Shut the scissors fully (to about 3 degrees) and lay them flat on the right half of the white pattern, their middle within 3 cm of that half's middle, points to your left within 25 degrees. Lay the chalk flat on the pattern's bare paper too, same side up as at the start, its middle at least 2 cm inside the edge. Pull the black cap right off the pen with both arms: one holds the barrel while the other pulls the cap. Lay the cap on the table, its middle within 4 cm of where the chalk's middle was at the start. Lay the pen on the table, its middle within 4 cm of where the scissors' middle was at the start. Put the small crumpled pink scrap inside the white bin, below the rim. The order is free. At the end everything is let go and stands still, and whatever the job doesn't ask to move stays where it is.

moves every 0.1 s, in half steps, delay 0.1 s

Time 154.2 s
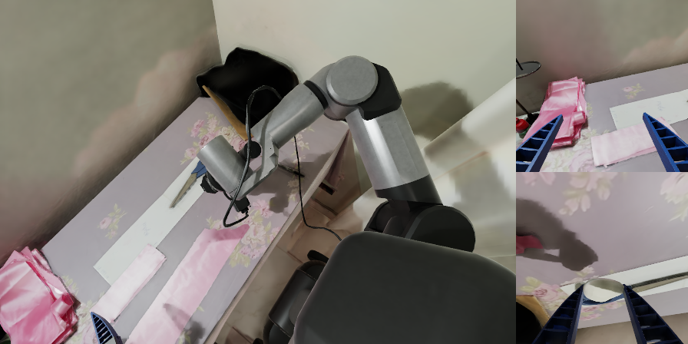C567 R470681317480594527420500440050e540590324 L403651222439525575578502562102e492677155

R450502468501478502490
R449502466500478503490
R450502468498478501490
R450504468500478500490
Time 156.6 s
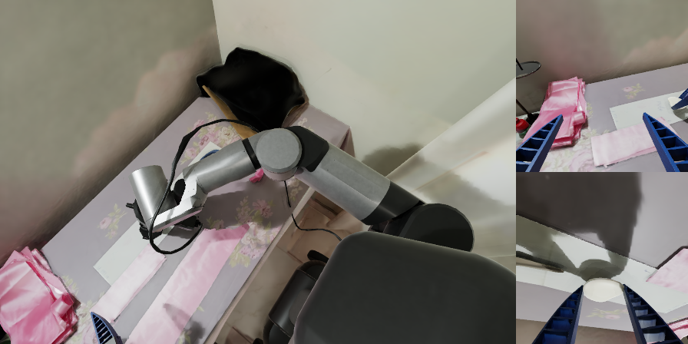C567 R423690287466594505484499401050e512608300 L403651222439525575578502562102e492677155

R497512500
R497514500
R500516500
R500510500
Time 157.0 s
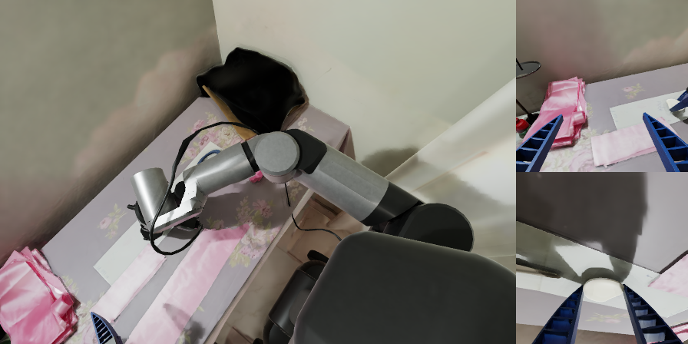C567 R423692287466594505484500401050e511610300 L403651222439525575578502562102e492677155

R500506500
hold
hold
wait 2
R500500500500498500518
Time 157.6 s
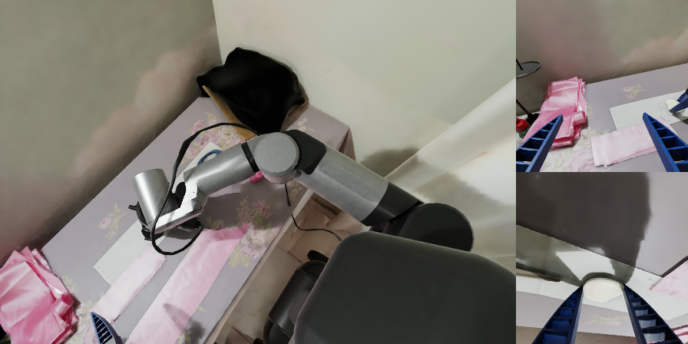C567 R423693287466594505484500401050e511610300 L403651222439525575578502562102e492677155

R500500500500498500518
R500500500500500500515
hold
hold
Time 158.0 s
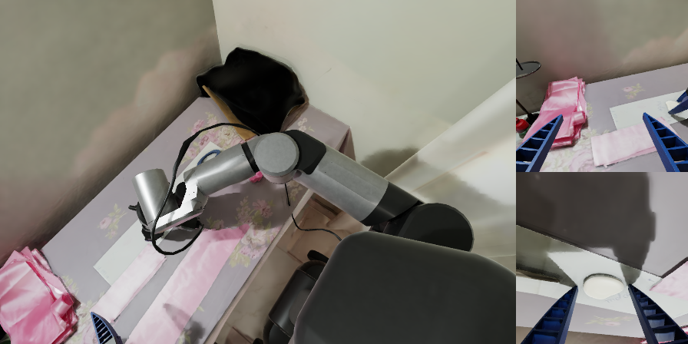C567 R423693287466594505485500401067e512610300 L403651222439525575578502562102e492677155

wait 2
R500474500
R501450502
R520454510499502498465
R541474516499502496465 Le500490474
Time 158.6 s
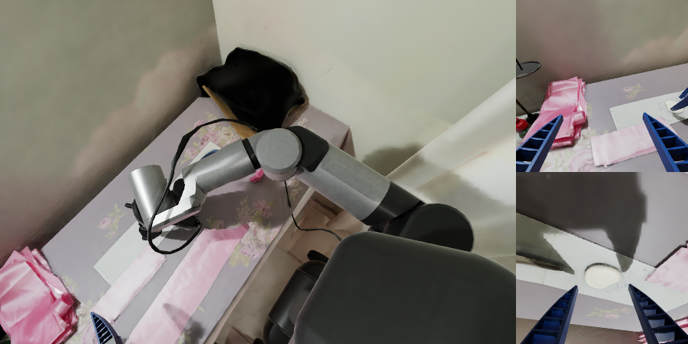C567 R425686287467594505484499401055e513607302 L403651222439525575578502562102e492677155

R553488519499502493478 Le501490472
R553494519499504493495 L503504500
R554498521498504494500
R554498521498504494500
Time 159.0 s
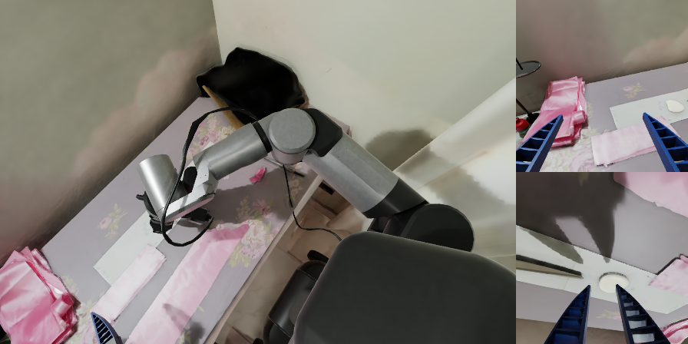C567 R435684291471596504482499402033e519603309 L403651222439525575578502562102e492676152

R557500521498504491500
R556498520498504491500
R554498521498504494500e533502533
R554500521498504494500e536502533
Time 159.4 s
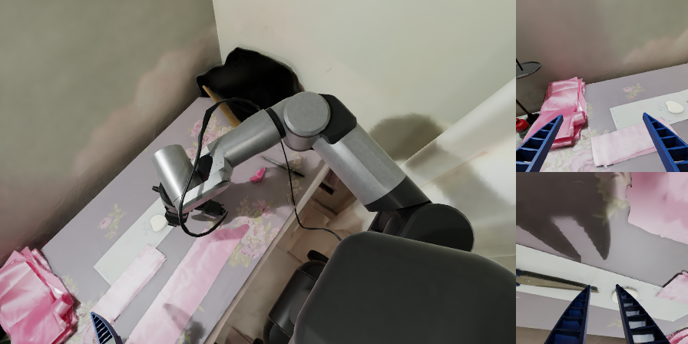C567 R446684296476597504479499402033e525601316 L403651222439525575578502562102e492676152

R555500518497504492500 Le500494487
R555498518498504491500 Le500494487
R554498521499504493500 L517506515496512501460
R554498521498504494500 L535510531494524499460
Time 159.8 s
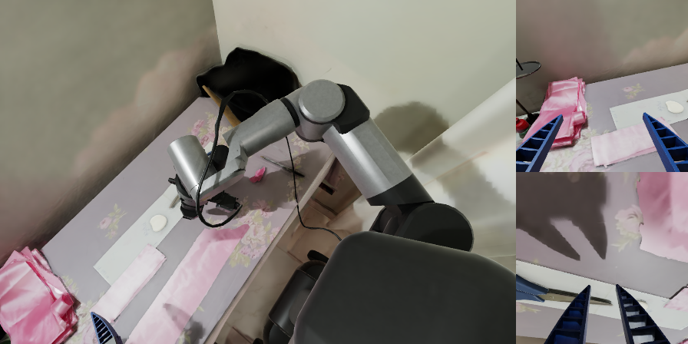C567 R457683299481598503476498403033e532600321 L405651224442525577580503560088e491675150

R556500520497504492500 L540514535492528499460
R556500520498504491500 L539512533493528501465
R554500521499504493500 L537510535493528501478
R554500521498504494500 L538510536493528501492
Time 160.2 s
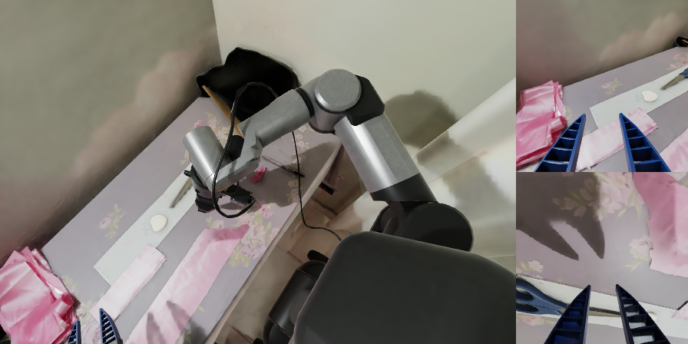C567 R468683303485599502474498404033e539598325 L414654231459530586591506541035e488673147

R556502520498504494500 L539510538493528501500
R556502520499504493500 L539510538492526499500
R556502520498504491500 L539510538493526501500e464474480
R554502521497506492500 L539508538493528501500e463470478
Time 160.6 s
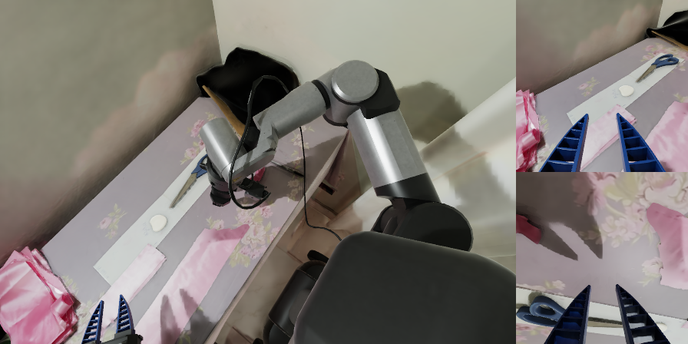C567 R479683307490600501471498404033e547597329 L423655239477534591597508522035e482670146

R556502523498506494500 L539514533492528499500
R557502521499504493500 L538510536493528501500
R558504519498504491500e538484506 L538510536493528501500
R556504520498504491500e538484506 L539510538493528501500e454466496
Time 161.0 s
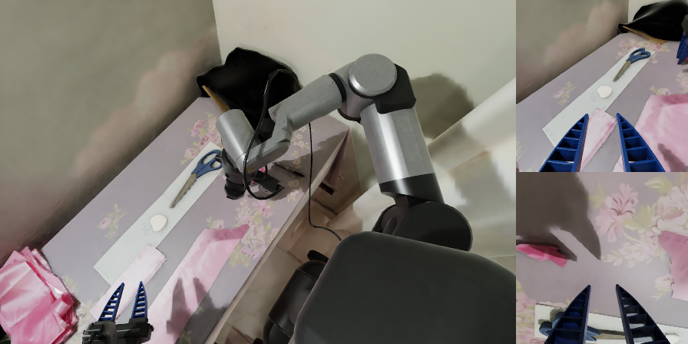C567 R490684311495600499467498406033e555595331 L431658246496539592600509500035e474665145

R553502522499504493500 L539510538493528501500e452462494
R554502521498504494500 L539514533490528500500
R558504519497504492500 L540510535492528499500
R559504520498504491500 L538508536493528501500
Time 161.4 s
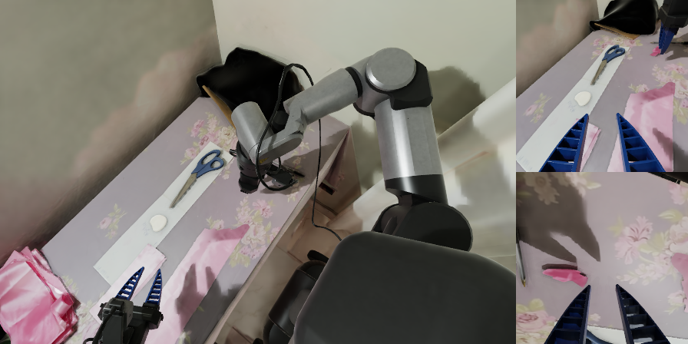C567 R501684315500600498465498406033e563593332 L440660254515544588597508479035e465659147

R556504520499504493500 L538510536493528501500e452464520
R556506520498504494500 L538510536493528501500e451458518
R558506519497504492500 L537512535490526500500
R556506520498506491500 L538512536490526500500
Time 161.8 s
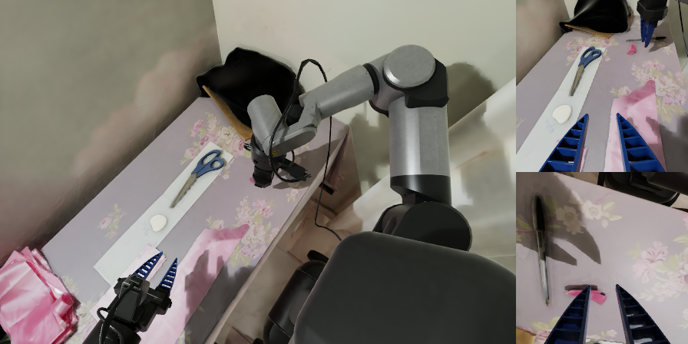C567 R511685319504600496463498407033e571592332 L449662261533549581591507459035e457654154

R556506520499506493500 L538510536493528501500
R558506519497504492500 L539508538493528501500e462464545
R558504519497504492500 L538508539493526501500e460456543
R556504520499504493500 L534512534491526502500
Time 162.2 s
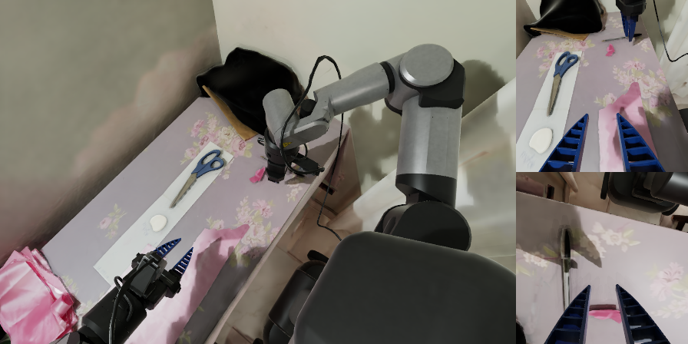C567 R522686323509599495460499408033e578592332 L457664268549553570580505440035e450650164

R533504510 L520508520494516499500
R529504508499504496500 L519504521497512500500
R534502511498504494500 L520508522494514499500e481466530
R537502512498502494500 L523506523494516499500e478458530
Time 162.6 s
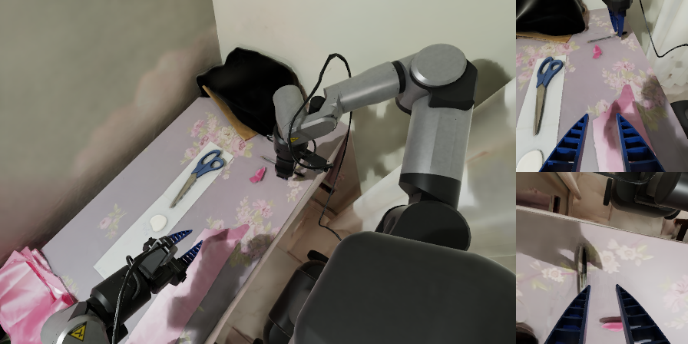C567 R529686325512599494458499409033e583591331 L464665273558555561571502430035e447646172

R522502508 L506506511496508501500
R519502505 L506506511498506501500
R519502505499502498500 L509506511497508500500
R518502506 L510504513497506500500e488472514
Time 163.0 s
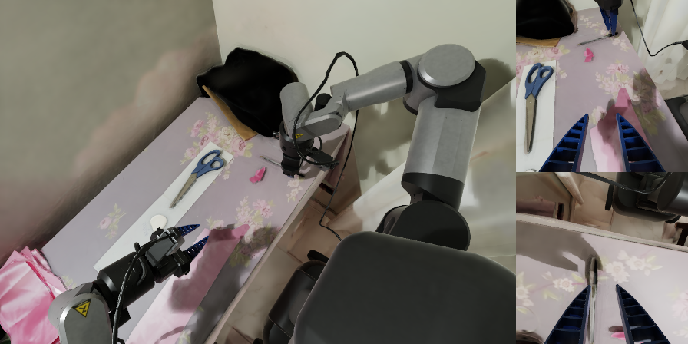C567 R533687327513599493457500409033e586591331 L466666275562556555566501425035e444641177

R514502505500502497500 L507504509497504500500e486466508
R514502505 L502508506497504502500
R515502503499502498500 L502506509497504502500
R515502503 L505504509497504500500
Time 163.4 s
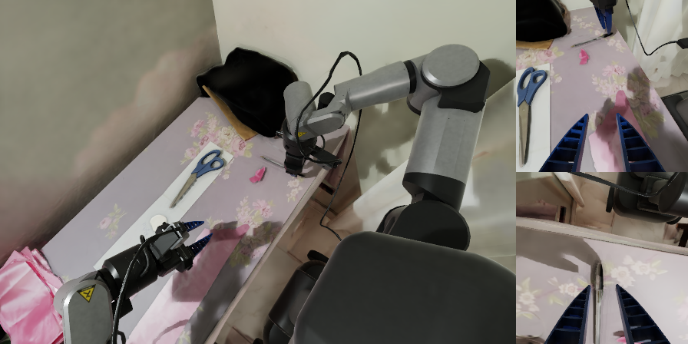C567 R536687328514599493457500410033e587590330 L468666277564557551562501422035e443637180

R512502503499502498500e500492497 L503504508497504500500
R507500502e496492498 L500502503e494480502
Le494480495
L492504499
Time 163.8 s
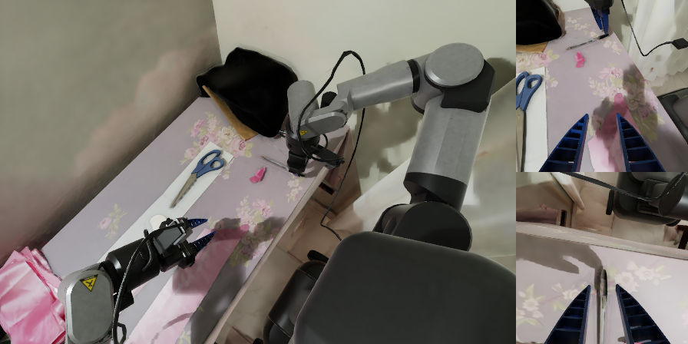C567 R537687328515599492456500410033e588590330 L469666278566558549560500420035e443636183

L494504502
L494502502
L496502501
hold
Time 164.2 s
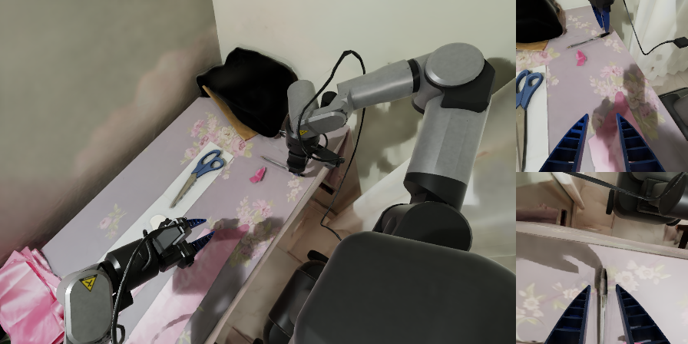C567 R537687328515599492456500410033e588590330 L469667278565558549560500420035e442635182

hold
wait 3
R494514502500506500500
R491528505500512500500
R496530501500506497500
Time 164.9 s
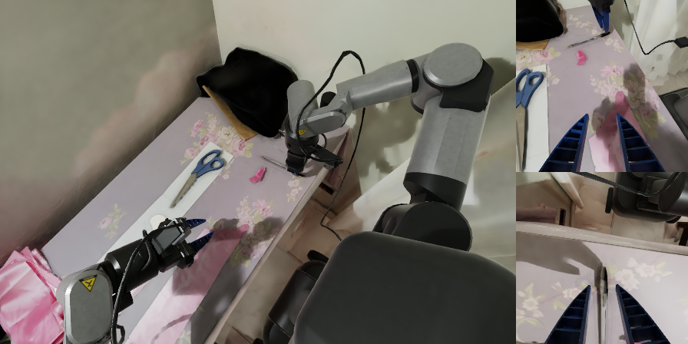C567 R536690329514599492452499412033e587590330 L469667278565558549561499420035e442635182

R502526499
R500518497
R502512499
R500506500500500500468
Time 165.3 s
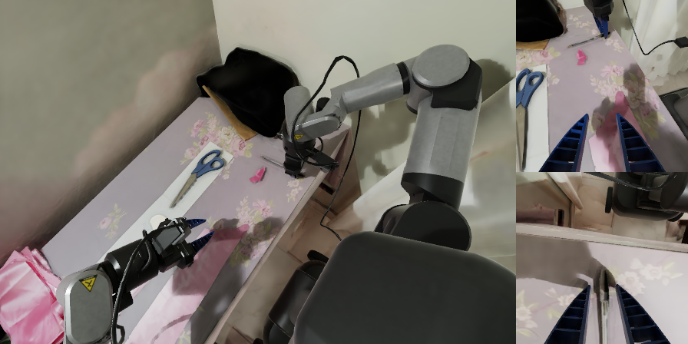C567 R536693329515599492452500412033e585591331 L468667278565558549561499420035e442635182

R502504499500500500468
R502502499500500500482
R502502499500500500488
R502502499500500500488
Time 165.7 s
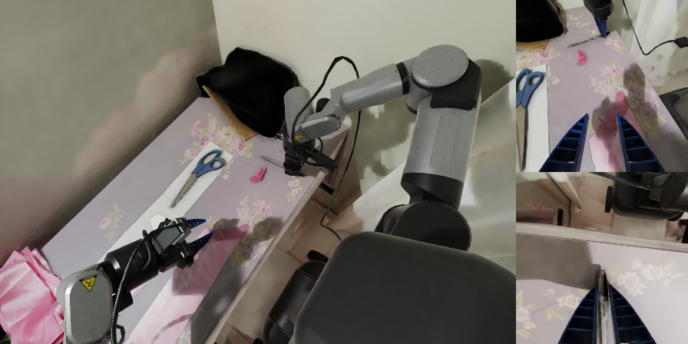C567 R536694329514599492452500413014e585591331 L468667278565558549561499420035e442635182

R502502499500500500488
R502488499
R502474499
R498458501
R497450502
R496468501
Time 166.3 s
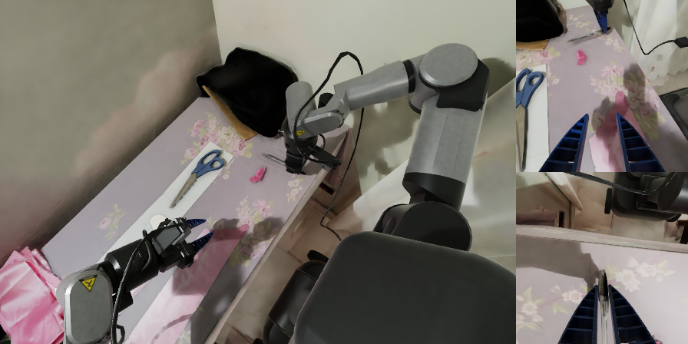C567 R537687329515598491451500413014e587590330 L468667278565558549561499421035e442635182

R497490500
hold
hold
hold
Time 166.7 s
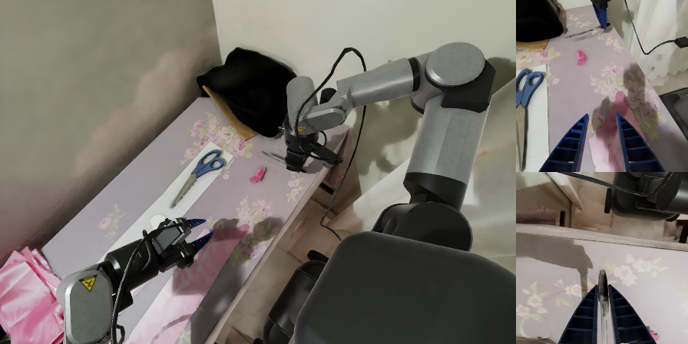C567 R536685329515599492451500413014e587589330 L468667278565558549561499421035e442635182

R487490493500486500490
R473484485500472500490
R462480481500464500490
R464480480500462500490
R461482479500464500490 Le492480493
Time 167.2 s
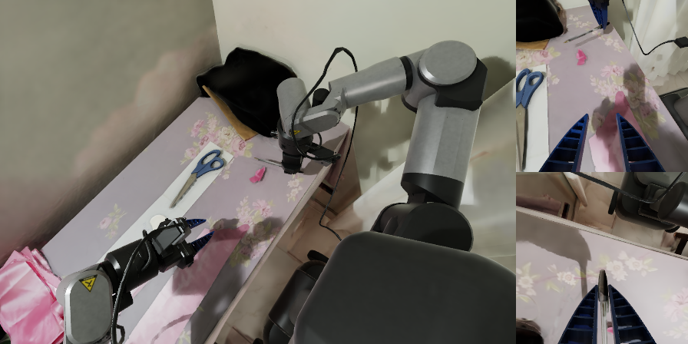C567 R530682326516599495473500404014e582589331 L468667278565558549561499421035e442634182

R463484478500464500490 Le492478493
R463484478500464500490
R462484481500464500490
R461486479500464500490
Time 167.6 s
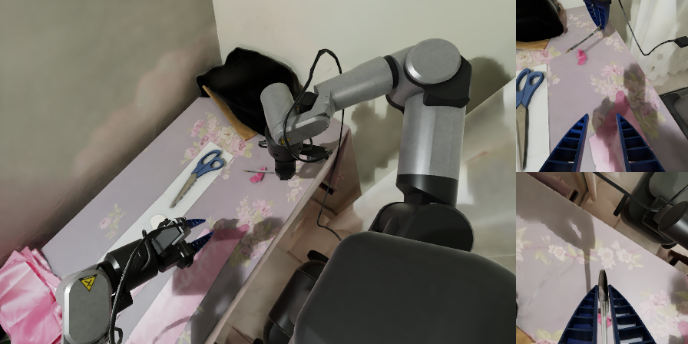C567 R523679322517598500499500400014e574588331 L468667278565558549561500421035e441632181

R461488479500464500490
R461490479500464500490e457482493 Le495482494
R461492479500464500490e456478489 Le494480495
R461492482501464502490 L508506514
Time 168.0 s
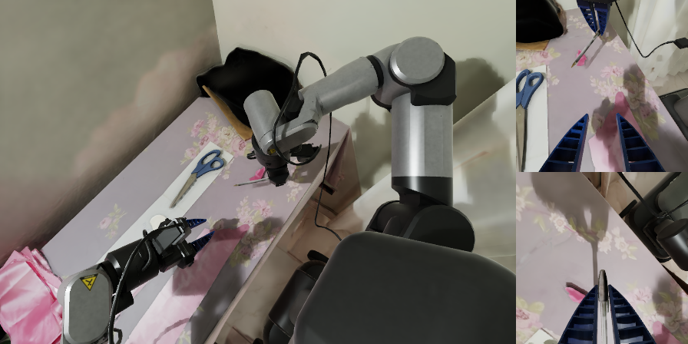C567 R516677317517598504526499403014e566586330 L468667278565558549561499421035e441631182

R460492481501464502490 L519510531
R462494481500468500490 L524512534
R471496485500474500490 L519510528
R477498487500480500490e476486488 L514508522
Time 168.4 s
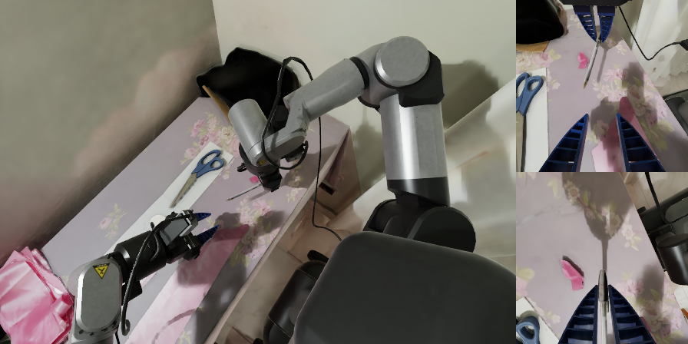C567 R509676314515599508547499412014e559585329 L472669284565558549561500421035e442632186

R484498492500486500490e481484489 L511506514
R486498495501488502490 L510506513
R485500494501488502490 L508506514
R487500493500488500490 L507504512
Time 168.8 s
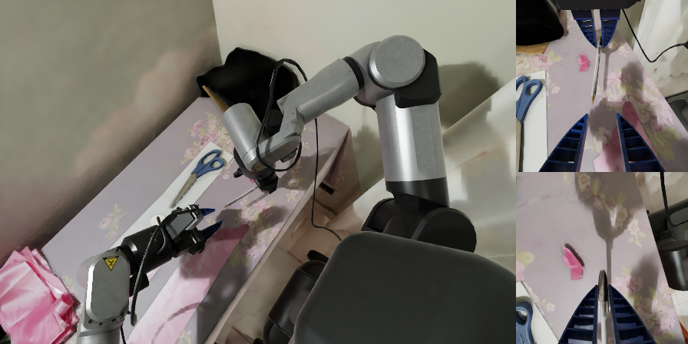C567 R506676312514599509555500417014e556583327 L474670287565558549561500420035e442632188

R487500493500490500490 L506504511
R487500493500490500490 L509504511
R487500493500490500490 L509504511
R489498496500492500490 L506504508
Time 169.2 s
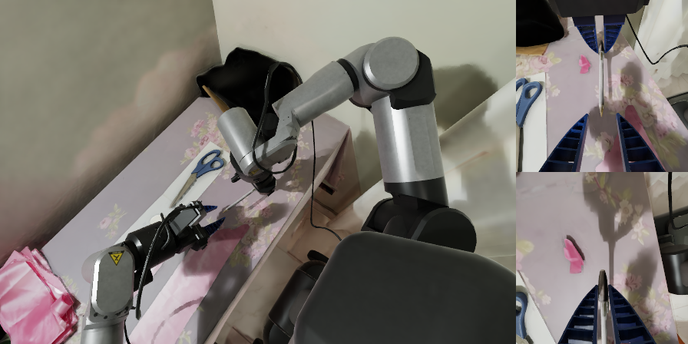C567 R504676311514599510561500421014e553583327 L475671289565558549561500420035e443633190

R493498498 L502502503
hold
hold
hold
L513510510
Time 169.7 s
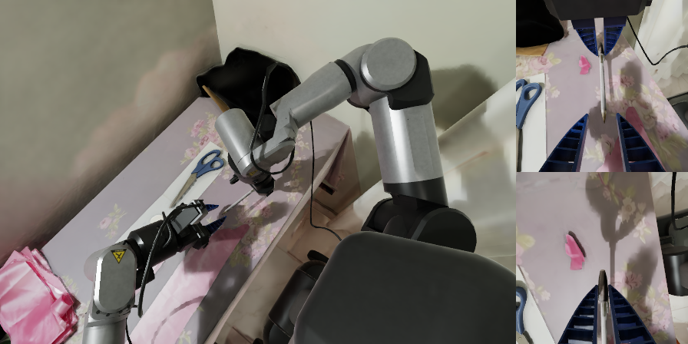C567 R503676311514599510563500422014e553583327 L476671289565558549561499421035e443633191

L524520517500498500500
L530526519
L529526518
L517516509500498500465
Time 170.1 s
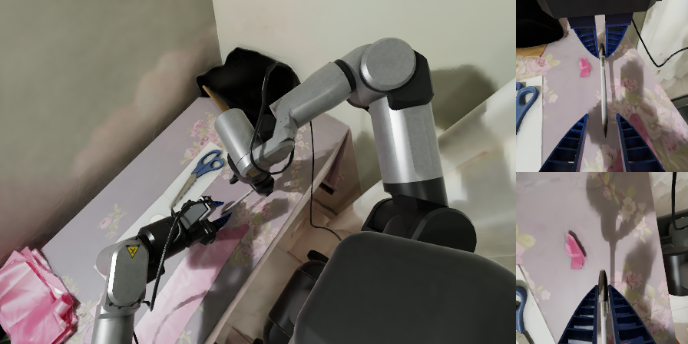C567 R503676311514599511563500422014e552583327 L481675293564558550561500421035e444634193

L506508501500498500465
L500504497500500500480
L499504498499500498493
L499504498499500498493
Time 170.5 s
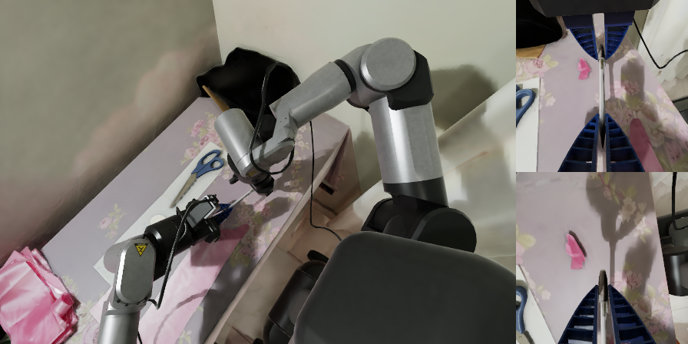C567 R503676311514599511563500422014e552583327 L481675294564558551562500421007e444635193

L499504498500500500493
R508500504
R513500510
R526500520
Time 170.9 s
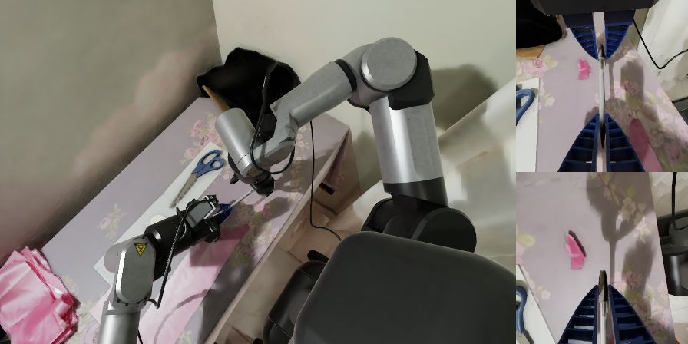C567 R504675311513599510563500422014e554583327 L482676294565557551562500421007e444635193

R534502527
R529502521
R521502517
R518502514
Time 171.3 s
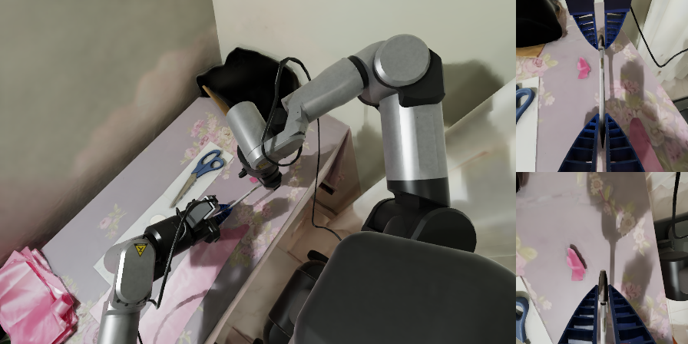C567 R509675315513599510563500422014e559583328 L481676293564558551562500421007e444635193

R517500512
R514500512
R511502511
R513502510
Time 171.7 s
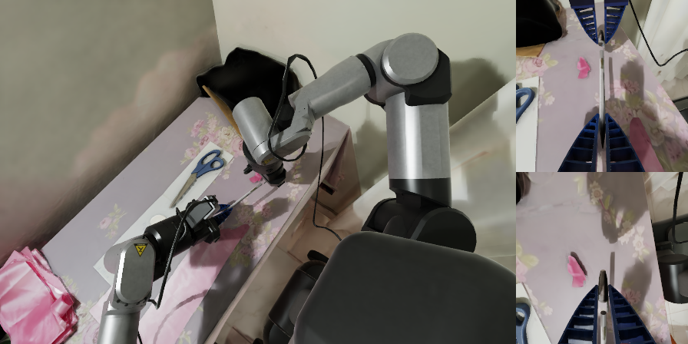C567 R511675317513599511563500422014e562583329 L481676293564558551562500421008e444635193

R513502510
R512502509
R506502505
R504500502
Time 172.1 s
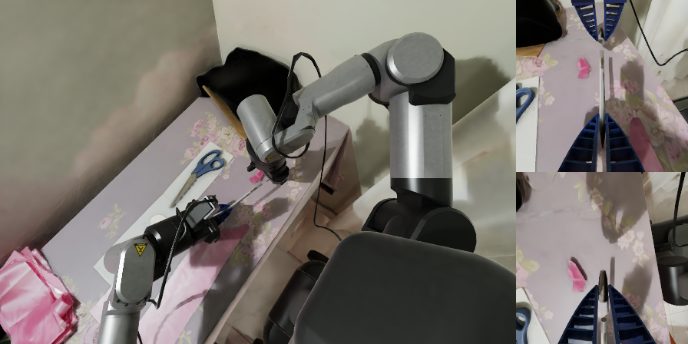C567 R513675318513599510563500422014e565583329 L481676293564558551562500421008e444635193

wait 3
R513500520503512500490 L504508499
R527502538506524501490 L507518499
R534502547506528501490 L510526500500502500493
R534500547504528499490 L511526501
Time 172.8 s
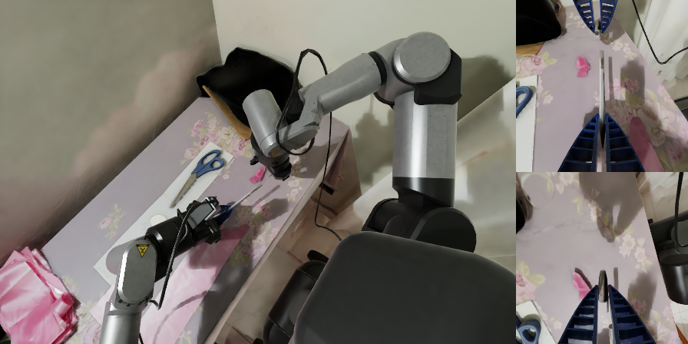C567 R517676324514598512552502415014e569584330 L482679293565558550561500421008e445637193

R532500548504530499490 L511526501500504500493
R532502548506528501490 L510526500
R534502550506528501490 L510526500
R534502550504530499490 L508526501
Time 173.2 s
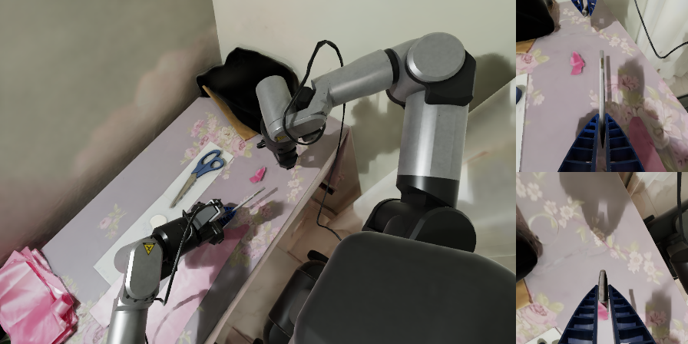C567 R524676334517598512534505406014e575584330 L484684293565558549560500420008e446639194

R532502548504530499490 L508528501
R532504548506528501490 L506530501500502500493
R534506547506528501490e530514502 L503530500
R534506547504530502490e525516503 L503530500
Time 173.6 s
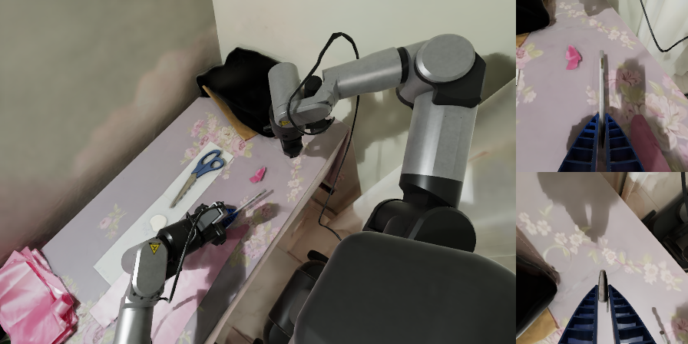C567 R530676344519597512515509402014e580585330 L484689293566557549559500420008e447642195

R534508547504530502490 L503524500
R534508550506530501490 L503518500
R531510547504528499490 L501510502
R532512548504530499490 L503506500
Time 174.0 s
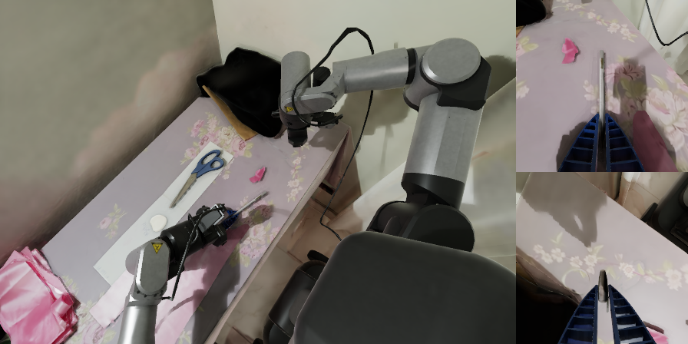C567 R537678353521597511494512401014e584587330 L485693293566558549559500420008e448643195

R532512548506530501490 L504502502
R532514548506528501490
R531514547506528501490
R534514547506530501490
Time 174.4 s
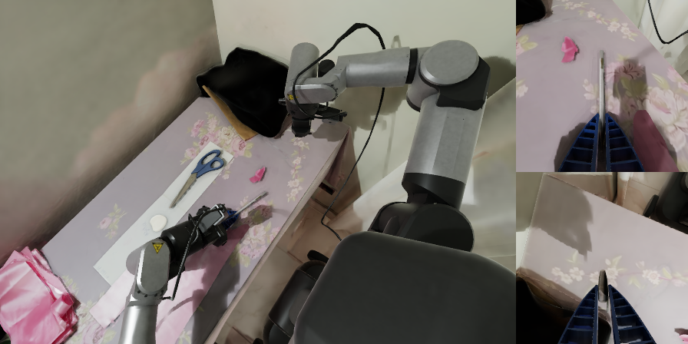C567 R543680362523597510474516405014e585589330 L485693293566558549559500420008e449644195

R534514547506530501490
R534516547506530501490
R530518545506528501490
R525518539504526499490
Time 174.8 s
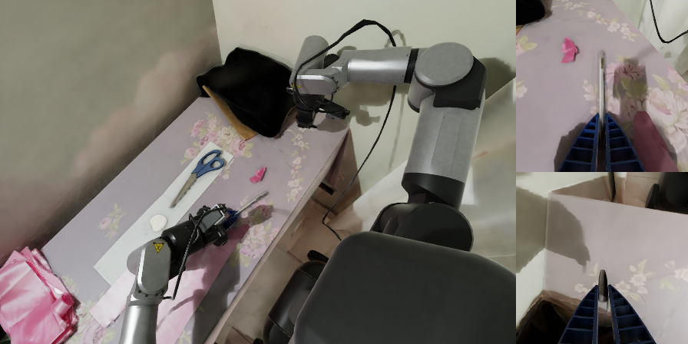C567 R550683372524597509455519413014e585590331 L485693293566558549559500420008e449644195

R518512526502518499490e496518505
R509518515502508499490e499520506
R505526506
R502526503
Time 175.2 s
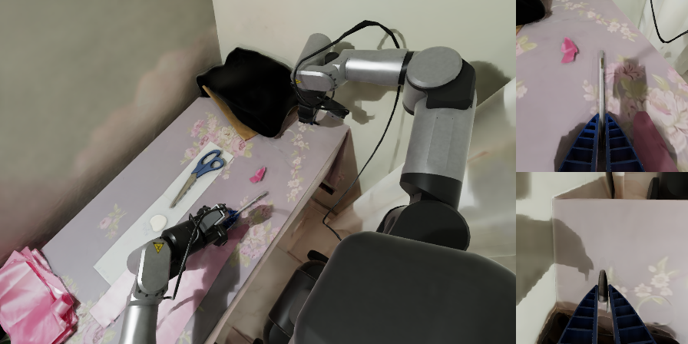C567 R552687376526596508448521417014e584593332 L485693293566558549559500420008e449644195

R504520505501502502490
R504516505
R502512503
R501510502
